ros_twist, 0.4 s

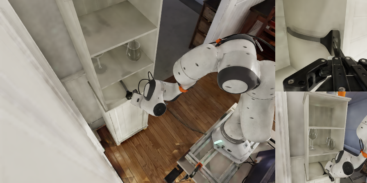R 538 259 422, 72 -10 -69, -68 9 -73, 3. Camera 79 605 1396, 41 -34 -85, -63 -77 0

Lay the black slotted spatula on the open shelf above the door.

twist: {linear: {x: 0.000, y: 0.000, z: -0.001}, angular: {x: -0.01, y: -0.02, z: 0.00}}
gripper: {position: 0.030}
